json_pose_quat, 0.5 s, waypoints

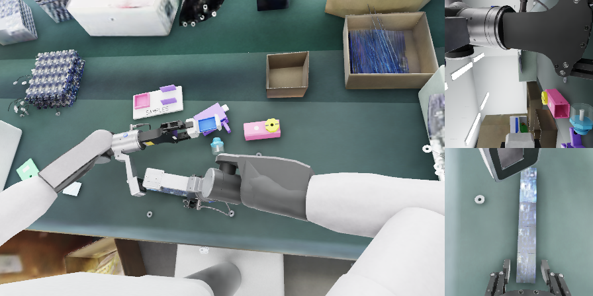R 271 35 23, 8 54 -84, 99 -14 0, 44. L 420 13 130, 20 -98 1, 2 0 -100, 40. Camera 152 -204 737, 33 19 -92, 6 -98 -18
{"right": {"position": [0.271, 0.035, 0.023], "rotation": [0.185, -0.724, -0.628, -0.215], "gripper": 0.044}, "left": {"position": [0.420, 0.013, 0.130], "rotation": [0.079, -0.063, 0.702, -0.705], "gripper": 0.040}}

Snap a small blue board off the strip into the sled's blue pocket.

{"right": {"position": [0.271, 0.034, 0.022], "rotation": [0.184, -0.725, -0.629, -0.215], "gripper": 0.014}, "left": {"gripper": 0.028}}
